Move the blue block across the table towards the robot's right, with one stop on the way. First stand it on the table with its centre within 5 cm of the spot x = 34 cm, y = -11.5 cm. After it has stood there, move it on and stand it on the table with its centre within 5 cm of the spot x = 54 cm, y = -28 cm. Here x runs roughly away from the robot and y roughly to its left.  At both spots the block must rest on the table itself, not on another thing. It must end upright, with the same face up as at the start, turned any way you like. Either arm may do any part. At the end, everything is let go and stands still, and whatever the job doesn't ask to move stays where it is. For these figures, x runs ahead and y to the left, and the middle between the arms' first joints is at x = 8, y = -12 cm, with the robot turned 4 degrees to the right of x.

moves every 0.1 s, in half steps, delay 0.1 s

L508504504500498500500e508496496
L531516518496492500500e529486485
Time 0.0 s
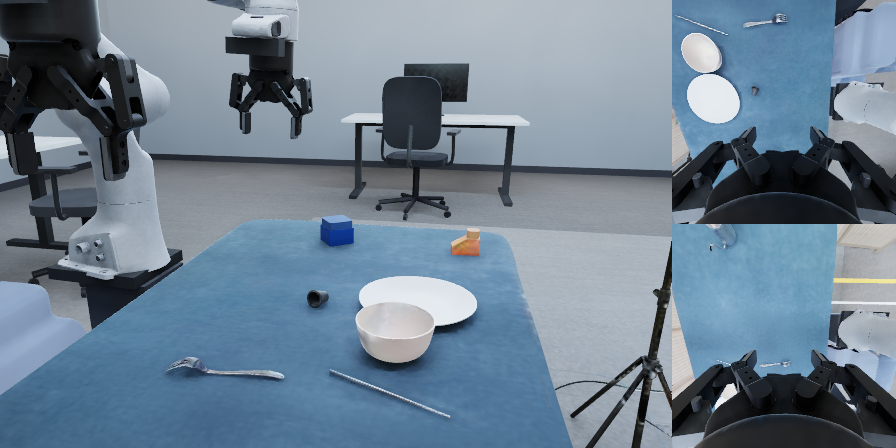C517 R441525364498600499403499523085e327441394 L471530483495600504404494528085e363440514

L566536539494482500500e563474473
L601564571490472502500e606460461
L629594609488462503500e652452456
L643622649488456503500e692454460
L641646687490450503500e720466475
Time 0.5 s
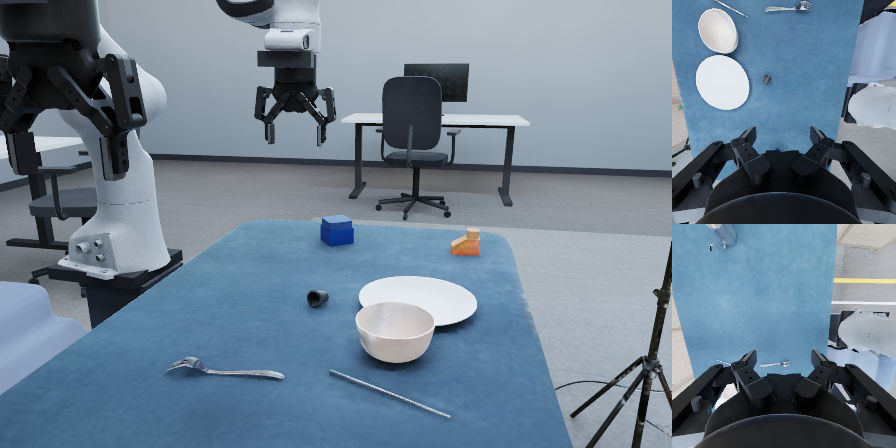C517 R441525364498600499403499523085e327441394 L484537493498600499401498514085e373437510

L599614641494464504500e675480487
L582626660498462504500e678496505
L565632675502460502500e675512521
L550642705504456500500e676524535
L525646716506458502500e670536545
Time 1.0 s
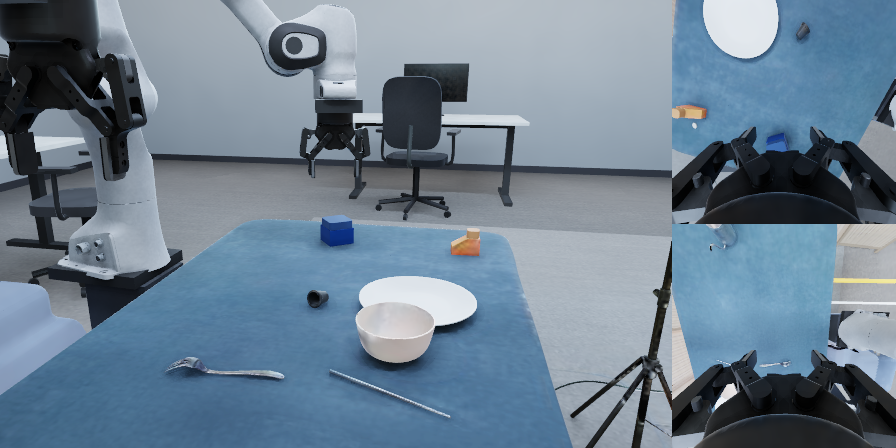C517 R441525364498600499403499523085e327441394 L500559525500600496401500485085e402433509

L505632688508466502500e646540545
L499600632506478502500e608534537
L505560568504490502500e567524523
L513528525
L516510503
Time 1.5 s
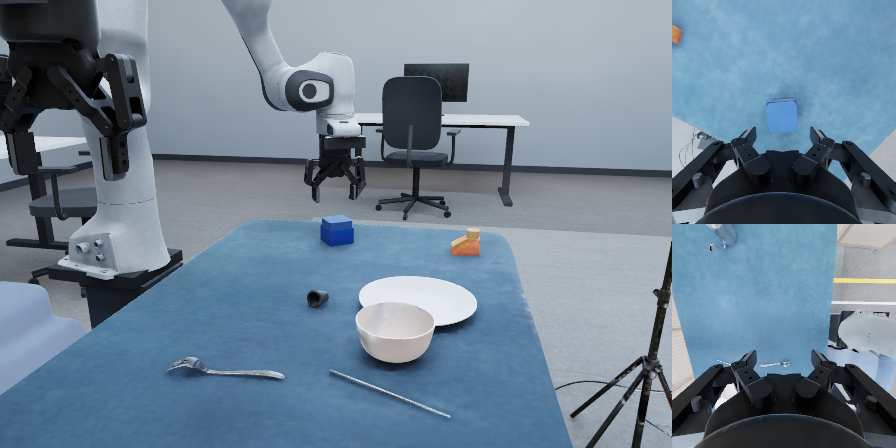C517 R441525364498600499403499523085e327441394 L500578555499600500406500466085e422438515

L512504499
L508504496
L504506496
L502508498
L502506498
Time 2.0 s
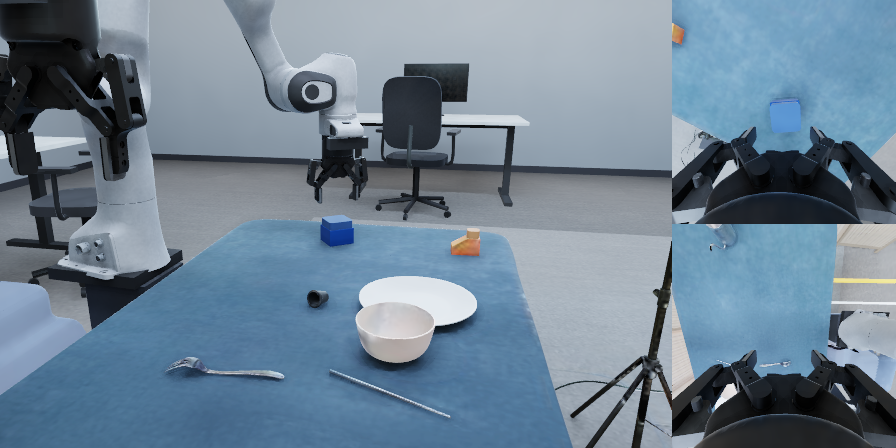C517 R441525364498600499403499523085e327441394 L501578555500600501406500467085e423439516

L502506500
hold
hold
hold
hold
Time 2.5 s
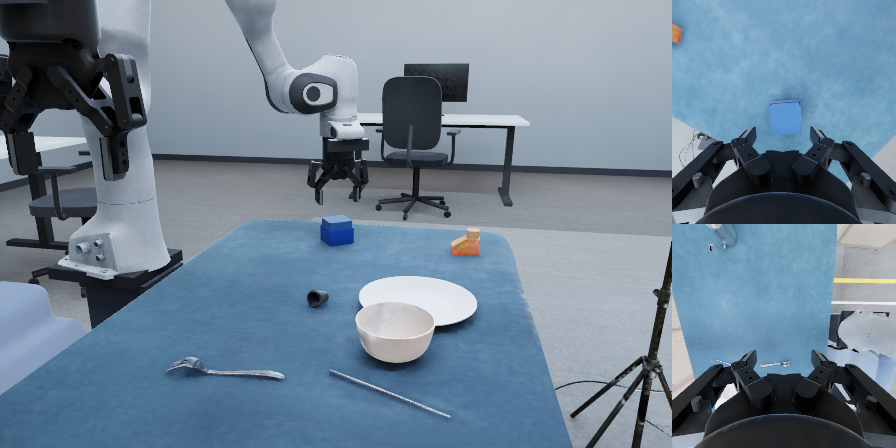C517 R441525364498600499403499523085e327441394 L502579555499600500406500467085e425439516

hold
L496522492500494500500
L495546484500490500500
L495546484500490500500
L493556486500490502500
L493554490500490502500
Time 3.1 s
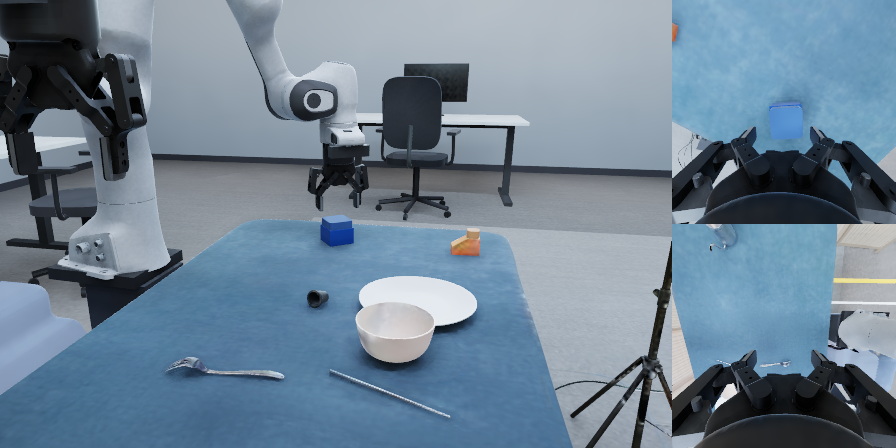C517 R441525364498600499403499523085e327441394 L502584554500600500406500465085e428440516

L494550494500490500500
L496542496500492500500
L496534498502494500500
L498528498
L498522500
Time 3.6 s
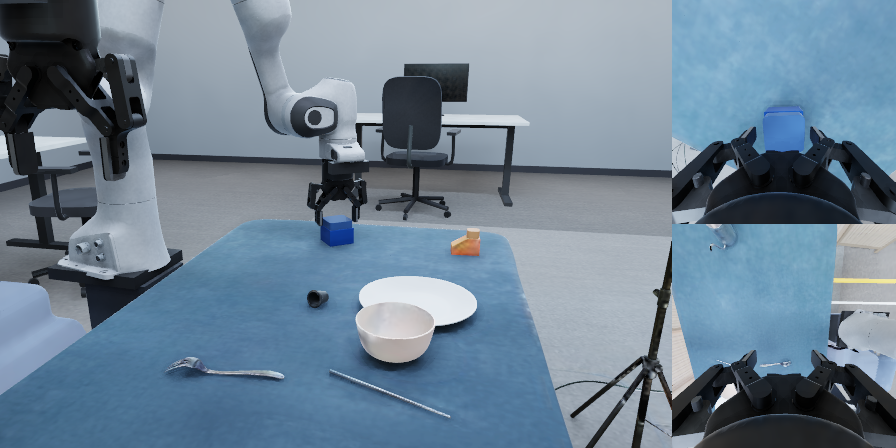C517 R441525364498600499403499523085e327441394 L501592553500600500407500462085e434444517

L498520498
L500520498
L500520500
L500518500
L500512502
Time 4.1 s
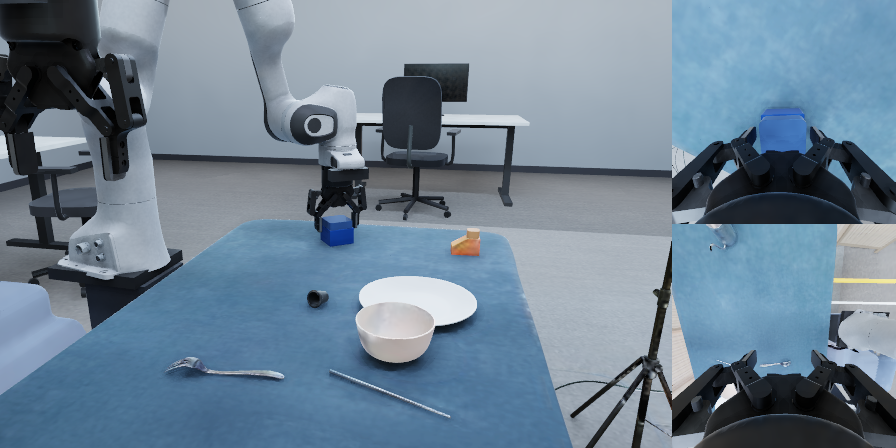C517 R441525364498600499403499523085e327441394 L501596552500600501408500462085e437445518

L500506502
hold
hold
hold
hold
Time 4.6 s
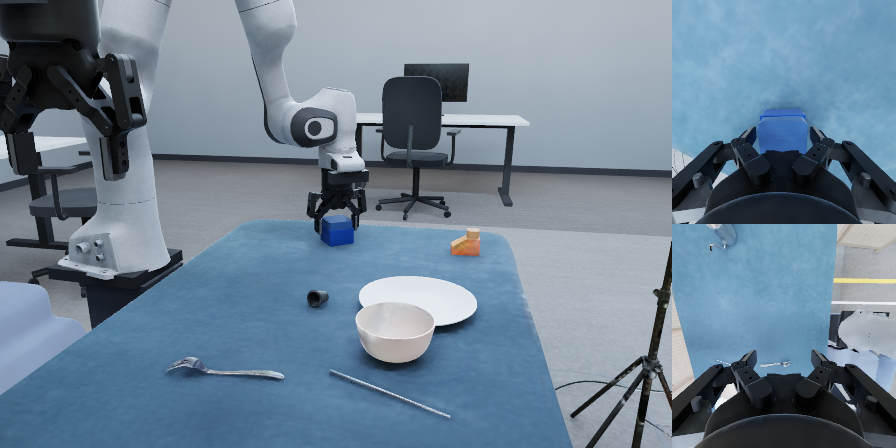C517 R441525364498600499403499523085e327441394 L501597553500600501408500461085e438446518

hold
hold
hold
L500500500500498500460
L500500500500498500460
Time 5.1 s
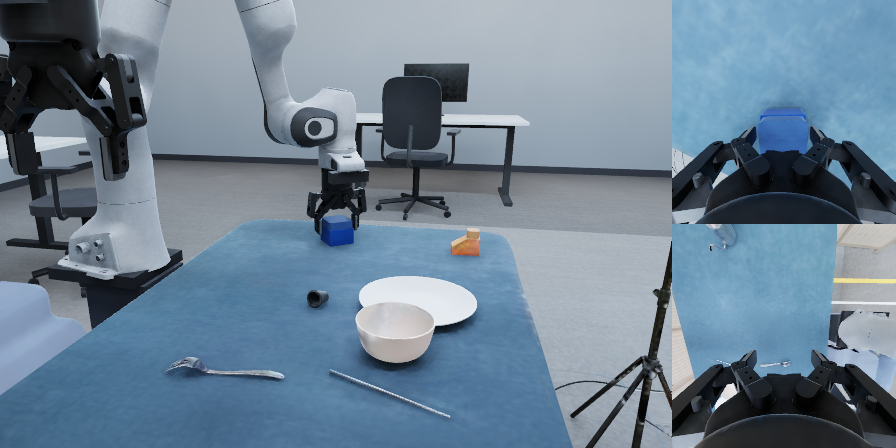C517 R441525364498600499403499523085e327441394 L501597553500600501408500461084e438446518

L500500500500498500460
L500500500500498500460
L500500500500500500460
L500502498500500500460
L500502498500500500460
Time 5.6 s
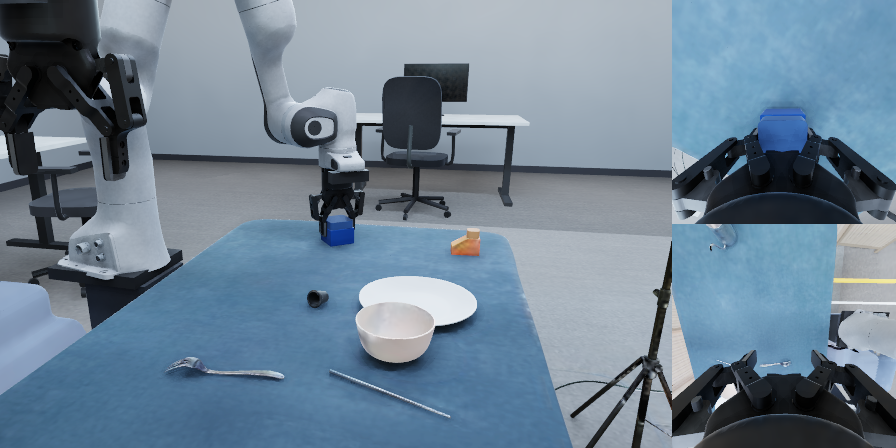C517 R441525364498600499403499523085e327441394 L501597553500600501408500461060e438446518

L500502500500500500460
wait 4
L498474494
L495446490
L486430469
L473418449
L454426426
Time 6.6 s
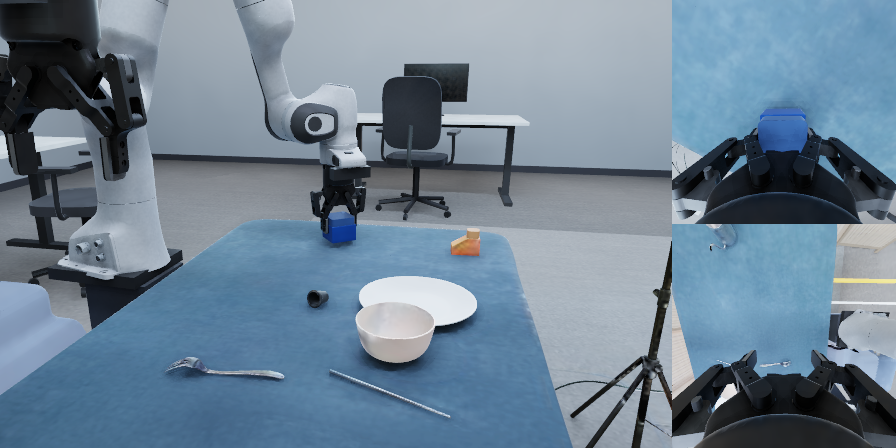C517 R441525364498600499403499523085e327441394 L502593551501600501408501460060e435444517

L440440411
L433458407
L429468404
L431476406
L435478407
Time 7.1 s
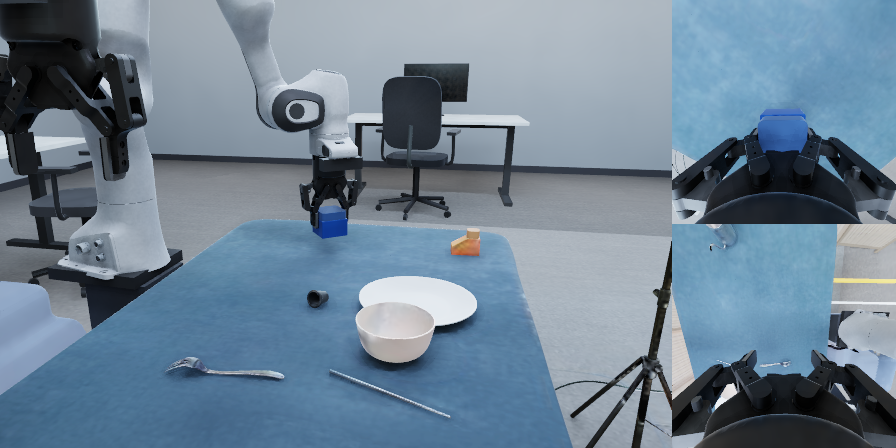C517 R441525364498600499403499523085e327441394 L496587537500600500408500460060e424438512

L439480407
L441482407
L443482407
L442482409
L442482409
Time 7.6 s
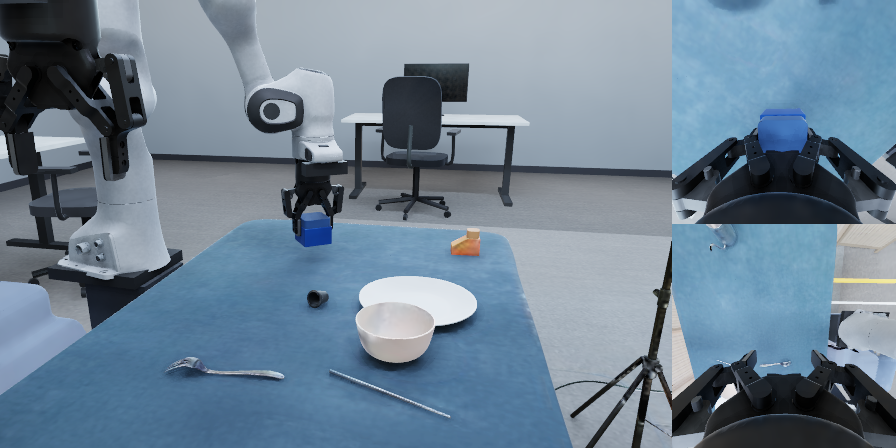C517 R441525364498600499403499523085e327441394 L487586520499600500408499460060e416436508

L442482409
L442484411
L444484411
L444486413
L444486413
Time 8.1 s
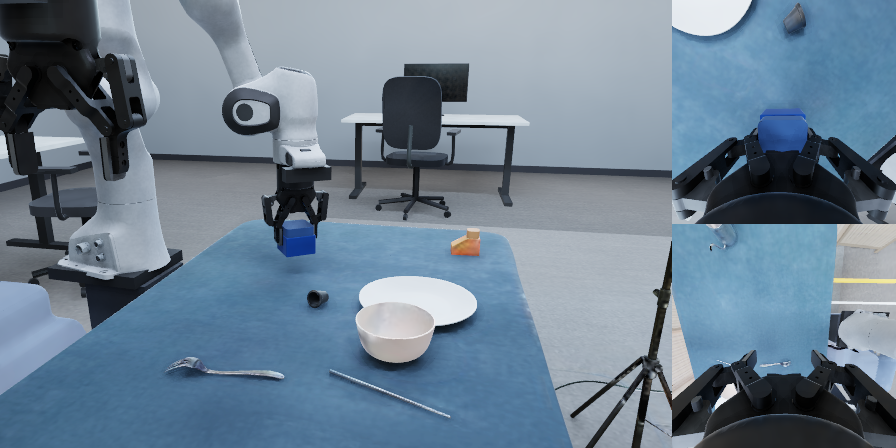C517 R441525364498600499403499523085e327441394 L479586503498600500408499460060e409434505

L444486411
L444486411
L444486411
L444488413
L444488415
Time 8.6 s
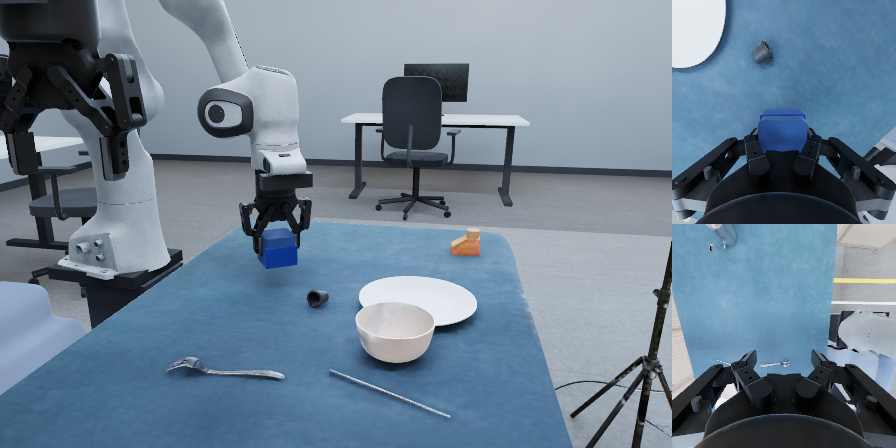C517 R441525364498600499403499523085e327441394 L471586486498600501408499461060e404433502

L446488415
L446490417
L446490417
L446490417
L448490419
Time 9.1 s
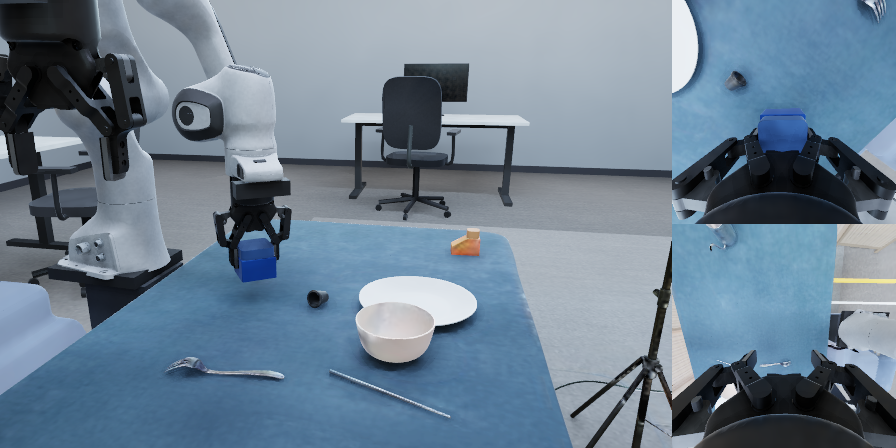C517 R441525364498600499403499523085e327441394 L463585470499600501408499461060e400433499

L450490419
L452490420
L454490416
L454492414
L454494414
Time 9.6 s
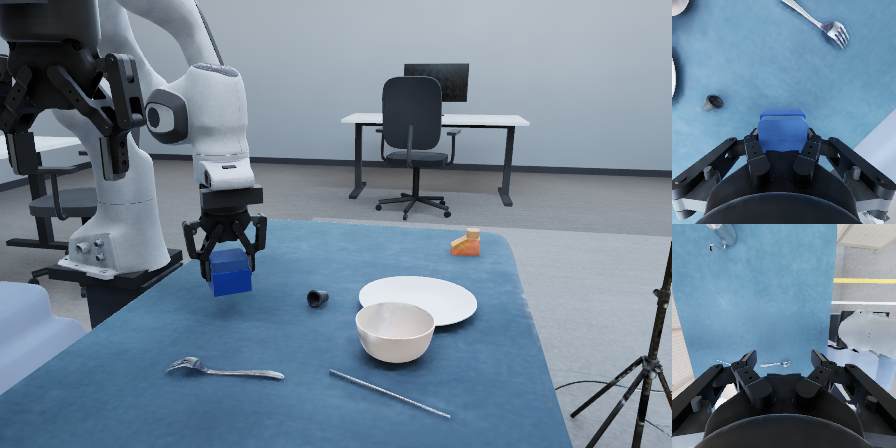C517 R441525364498600499403499523085e327441394 L454585454500600501408500461060e397433496

L454498414
L452508414
L456514418
L467514440
L476528457
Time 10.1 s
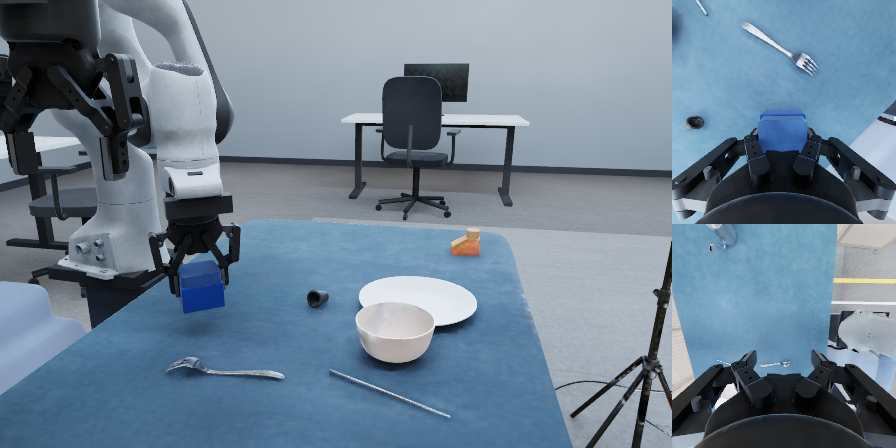C517 R441525364498600499403499523085e327441394 L446585438501600500408501460060e399434492

L485536471
L489542477
L491540482
L495536488
L500532492
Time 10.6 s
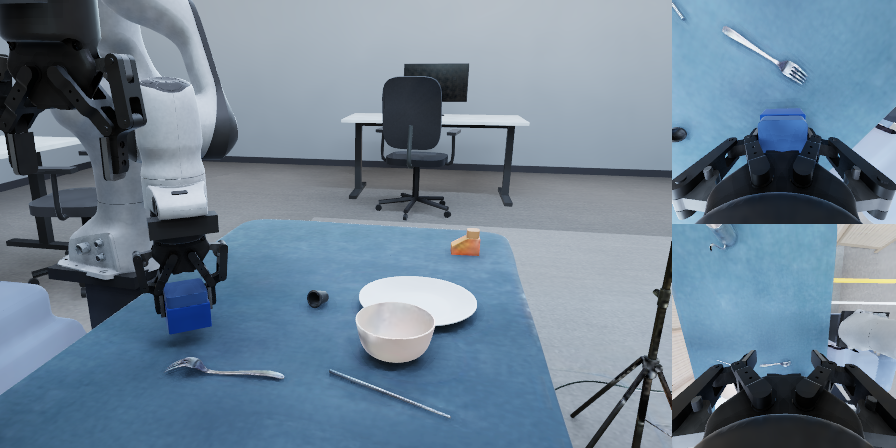C517 R441525364498600499403499523085e327441394 L442590432500600500408500461060e407436488

L504528498
L506524502
L506524504
L504522504
L502516502
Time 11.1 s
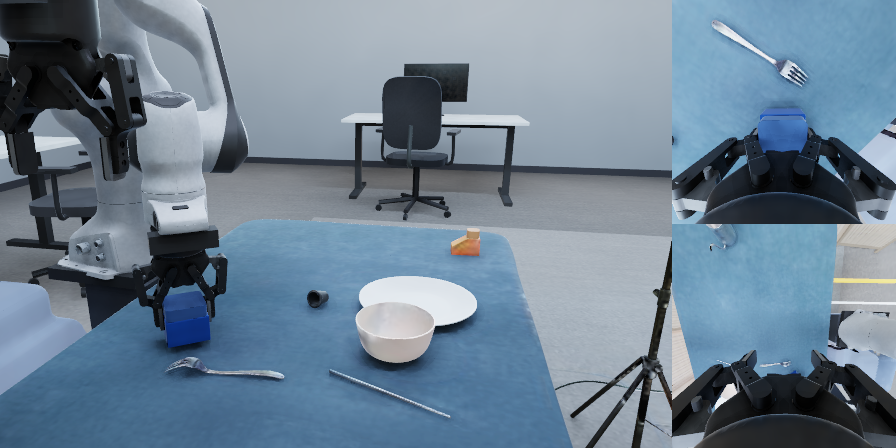C517 R441525364498600499403499523085e327441394 L442595431499600500408499460060e415438485

L502510500
L502506500
L504502502
L504500504
L504500504
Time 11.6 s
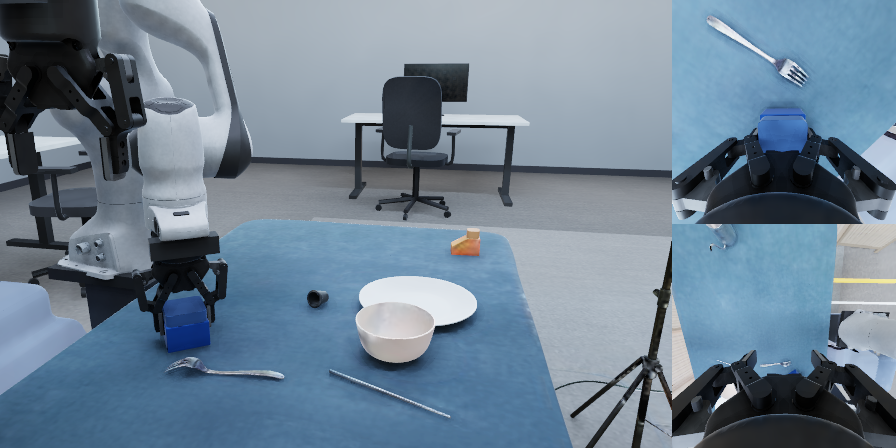C517 R441525364498600499403499523085e327441394 L442597431499600500408499460060e418439484

L504500504
L502500504
L502500504
hold
hold
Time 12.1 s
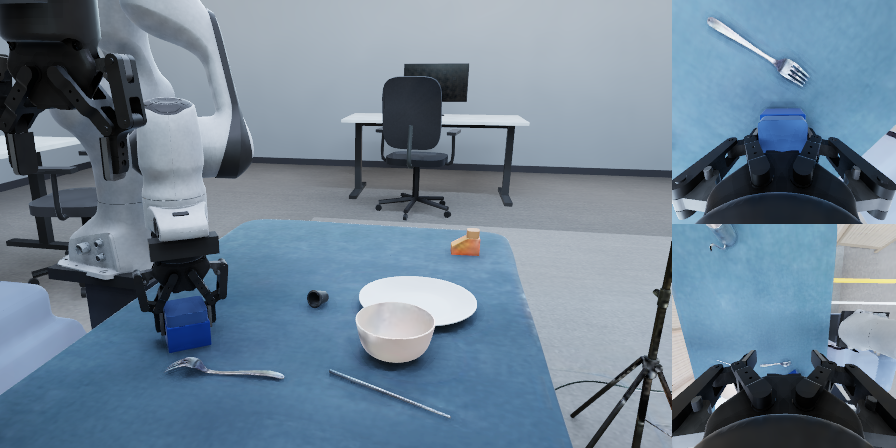C517 R441525364498600499403499523085e327441394 L443597431500600500408500461060e418439484

hold
hold
L500500502500500500525
L500500502500500500525
L500500502500500500525
L500500502500500500519
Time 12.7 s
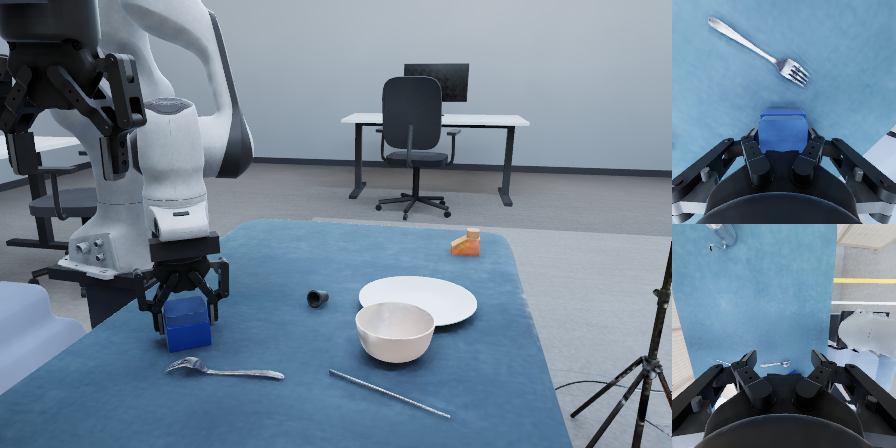C517 R441525364498600499403499523085e327441394 L443597431500600500408500460071e418439484

L498500502500500500510
hold
hold
hold
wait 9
L500498500500500500460
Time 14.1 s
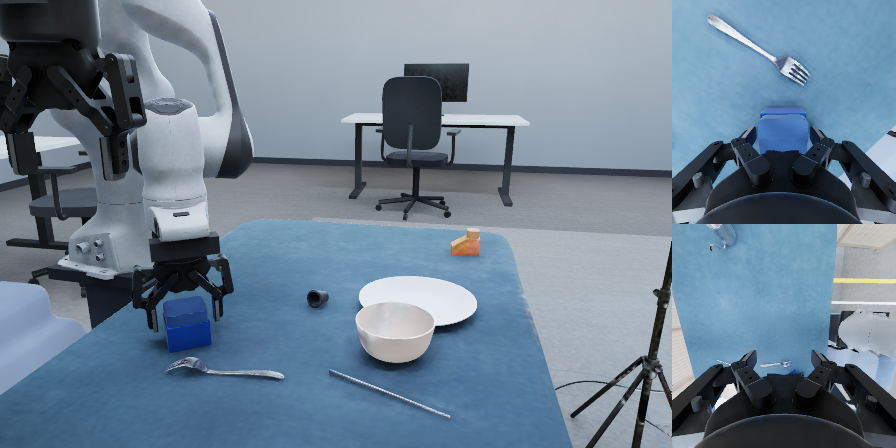C517 R441525364498600499403499523085e327441394 L443597432500600500408500460085e418439484

L500498500500500500460
L500498500500500500460
L500498500500500500460
L500498500500500500460
L500500500500500500460
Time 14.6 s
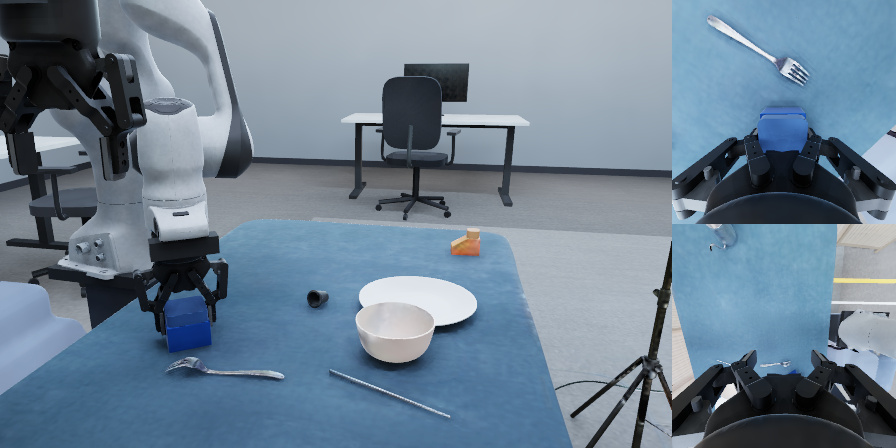C517 R441525364498600499403499523085e327441394 L442597432500600500408500461060e418439484

L502500500500500500460
L502500500500500500460
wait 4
L502474496
L506446492
L521432479
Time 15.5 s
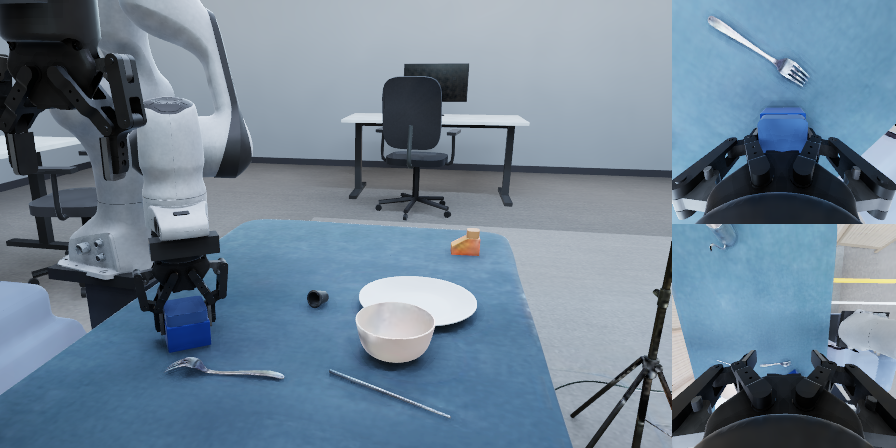C517 R441525364498600499403499523085e327441394 L442596431499600500409499459060e417439484

L538426468
L550438452502504496490
L557456439
L558474431
L560490425
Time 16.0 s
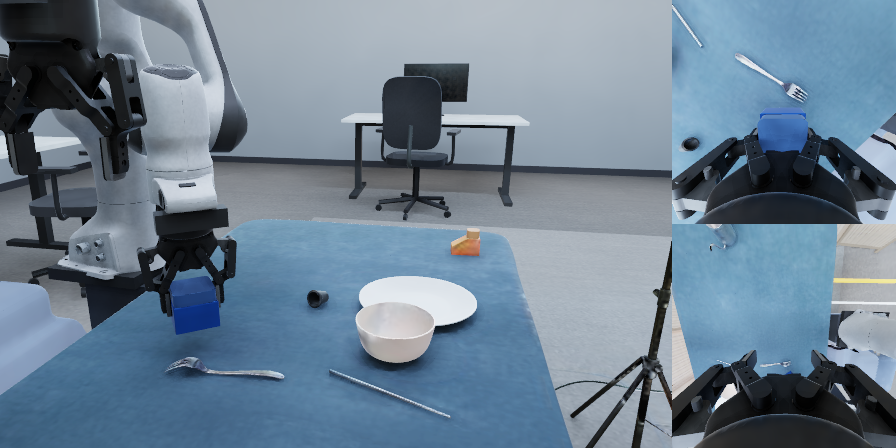C517 R441525364498600499403499523085e327441394 L449585424501600500408501460060e409436487

L560502423
L562510419
L562516419502498506490
L562518417502498506490
L560520415
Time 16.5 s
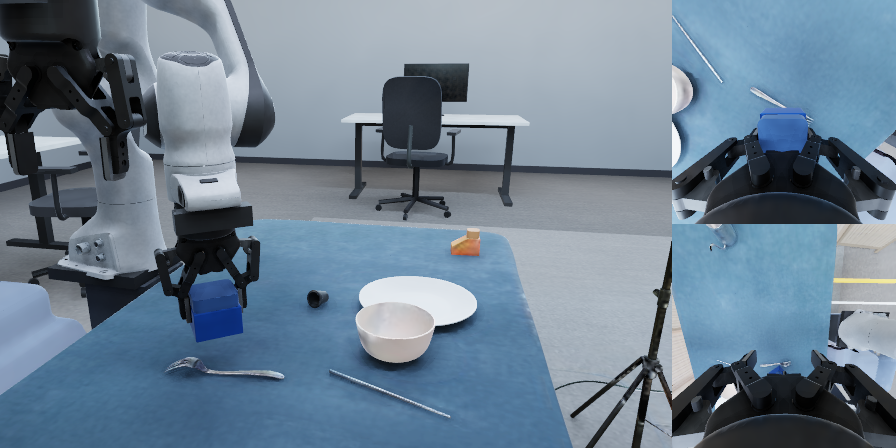C517 R441525364498600499403499523085e327441394 L460582412502600500408502461060e417439484

L560520413
L560520413
L562520413
L562520413
L564522415
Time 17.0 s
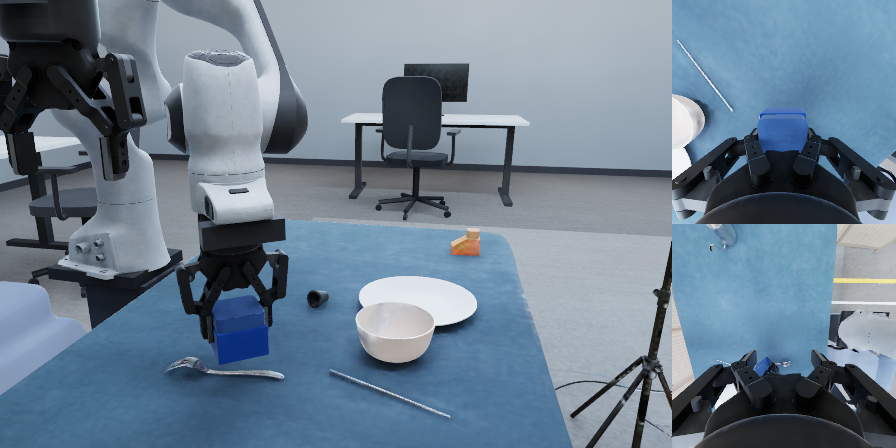C517 R441525364498600499403499523085e327441394 L470582398501600499408500461060e428445479

L564530415
L562538421
L547538438
L536550452
L528556465
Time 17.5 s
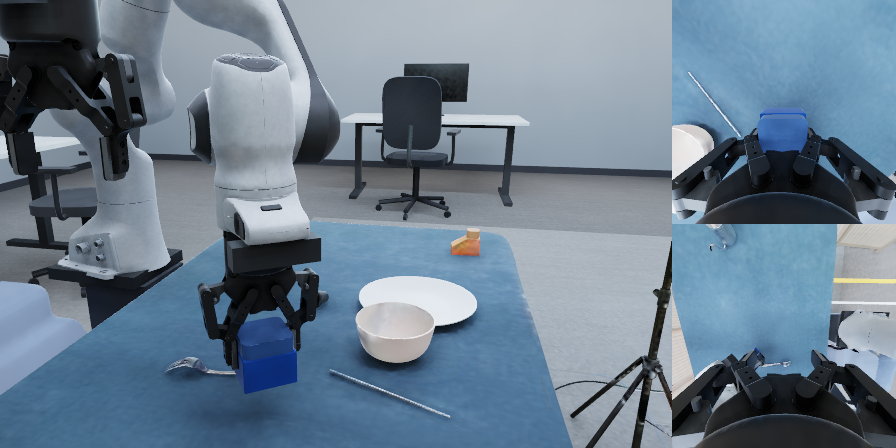C517 R441525364498600499403499523085e327441394 L479584386500600499408499461060e437452472

L523556471
L519554477
L515542481
L513536485
L511534487
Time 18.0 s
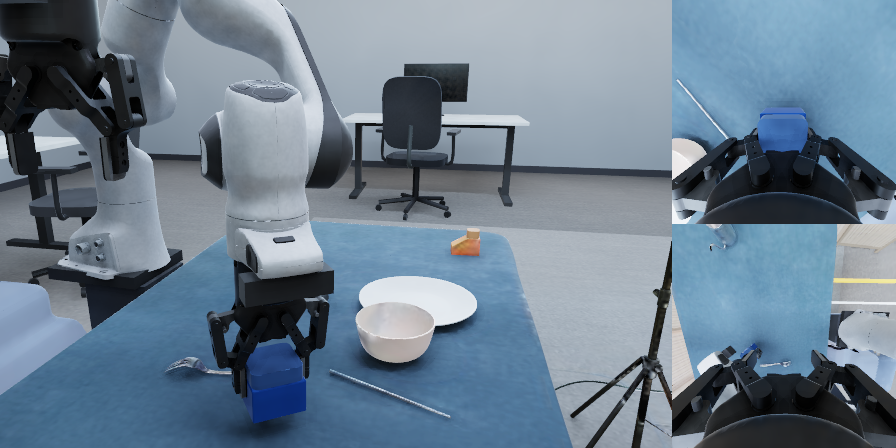C517 R441525364498600499403499523085e327441394 L482590383499600499408498460060e441458468

L511534489
L510536491
L510536491
L510536491
L511530489
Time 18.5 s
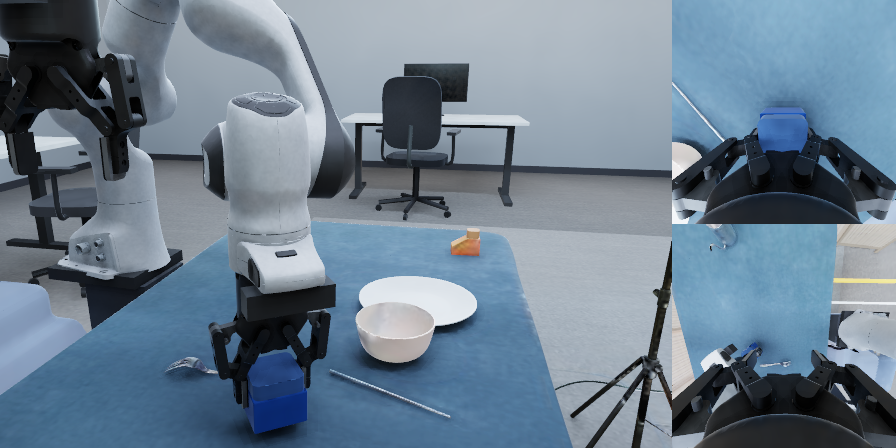C517 R441525364498600499403499523085e327441394 L482594383498600500408498460060e442460467

L509526488
L509520488
L509518488
L511518489
L511518489
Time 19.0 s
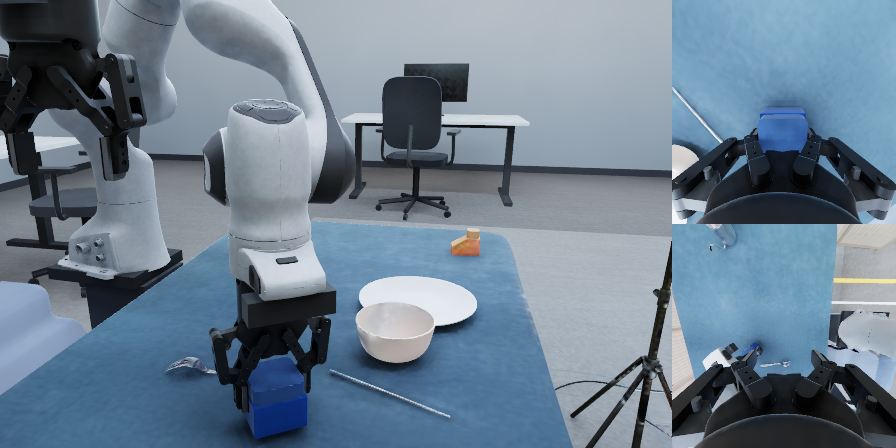C517 R441525364498600499403499523085e327441394 L482595382498600501408499460060e443461466

L506516490
L504512492
L502506496
hold
hold
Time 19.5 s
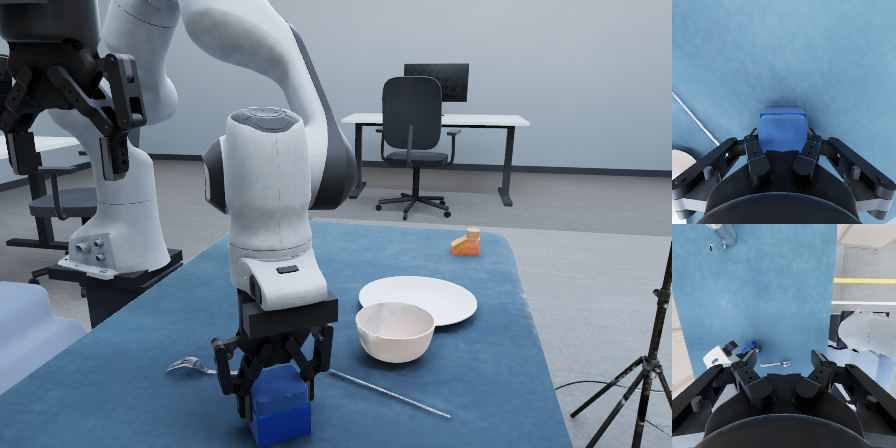C517 R441525364498600499403499523085e327441394 L483597381500600501408500460060e443462465

hold
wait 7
L500502502500500500525
L500502502500500500525
L500502502500500500525
L500500500500500500519
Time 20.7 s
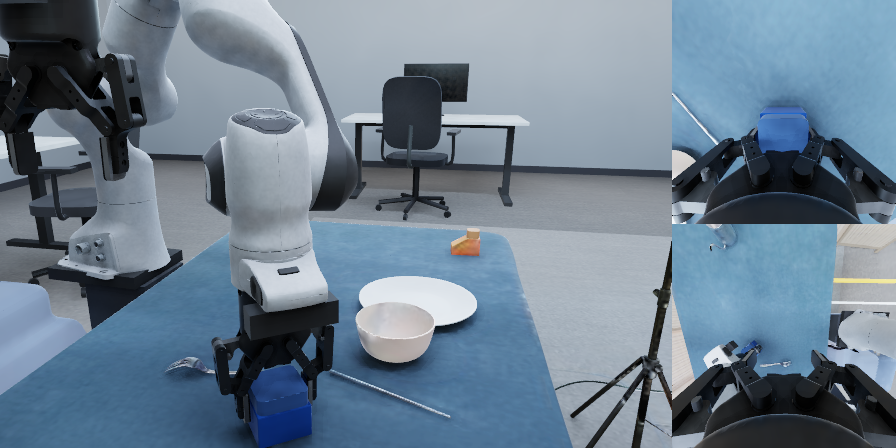C517 R441525364498600499403499523085e327441394 L483597381500600501408500460071e443462465

L498494498500502500510
L500490496
L500490496
L498490496
L498492498
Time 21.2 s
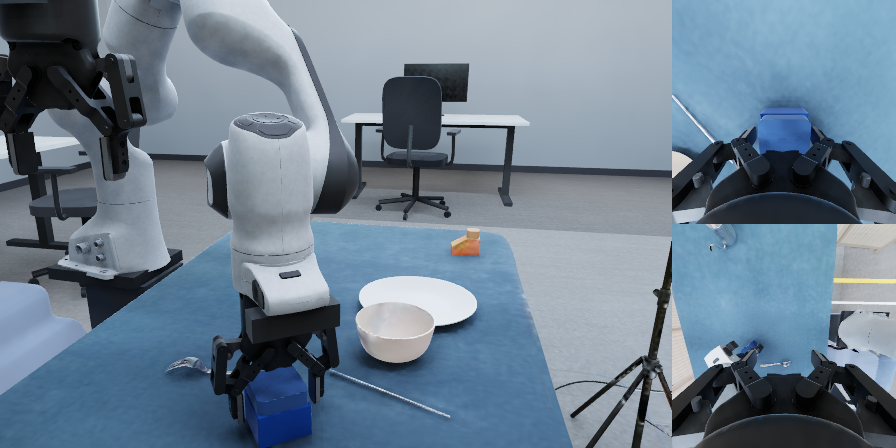C517 R441525364498600499403499523085e327441394 L483598381500600501408500460085e444463464

L496494500
L498494502
L498496504
L500496506
L500462506
